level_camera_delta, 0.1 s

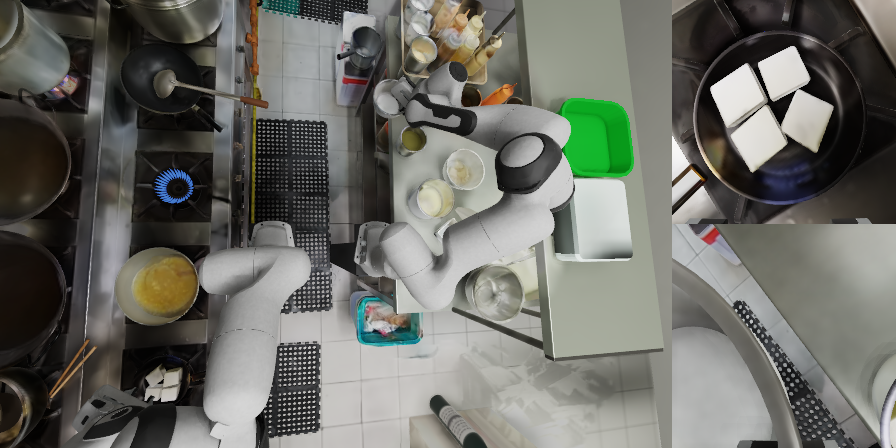R 413 880 552, -17 98 12, 78 20 -59, 7. L -480 882 -465, 0 100 1, -86 -1 51, 41. Camera 1045, 15 98 9, 99 -15 0

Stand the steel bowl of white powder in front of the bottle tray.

R529504518500508500493 L500500500500500500501
